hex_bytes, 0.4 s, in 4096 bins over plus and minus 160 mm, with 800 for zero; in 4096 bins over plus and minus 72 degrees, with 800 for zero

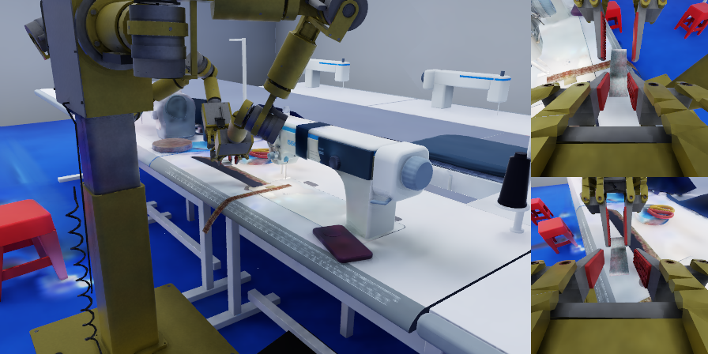R -113 380 1300, -18 56 81, 98 0 22, 42. L -126 386 1350, 20 67 -71, -96 0 -27, 25. Camera 476, 0 32 95, 100 0 0

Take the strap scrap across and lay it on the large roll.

8508077C8800800800733800800800800800800BC3
